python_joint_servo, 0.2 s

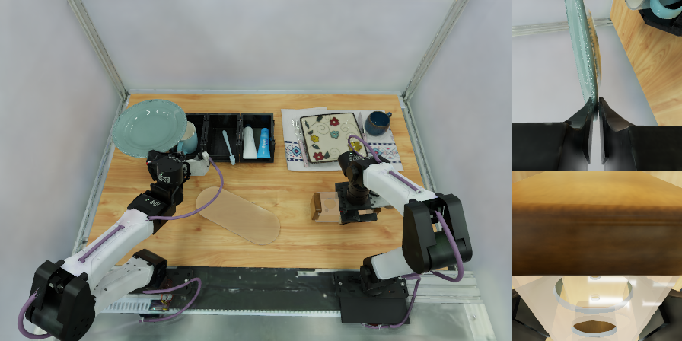R joints 14 83 48 -56 8 102, 214 -244 49, 0 -15 -99, -100 -3 0, 75. L joints -25 54 28 5 -39 74, 310 311 211, 92 27 -29, -27 -11 -96, 7. Camera -172 10 947, 51 2 -86, 2 -100 -1
right.servo_j([0.237, 1.453, 0.830, -0.971, 0.143, 1.787])
right.gripper.move(0.075)
left.servo_j([-0.429, 0.937, 0.491, 0.081, -0.683, 1.299])
left.gripper.move(0.007)

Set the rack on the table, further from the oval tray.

right.servo_j([0.092, 1.385, 0.755, -0.938, 0.149, 1.635])
right.gripper.move(0.060)
left.servo_j([-0.531, 0.890, 0.459, 0.053, -0.636, 1.336])
left.gripper.move(0.000)
